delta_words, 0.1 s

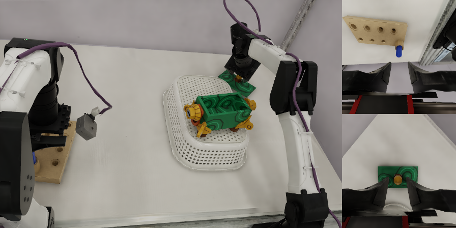R 399 685 917, 44 71 55, 78 0 -63, 55. L -210 596 433, -3 100 -1, 11 0 -99, 53. Camera 731, 14 71 69, 98 -19 0

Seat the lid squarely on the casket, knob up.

R up 3 near 1 tipaway 0 close 1 L right 0 tipaway 0 open 1
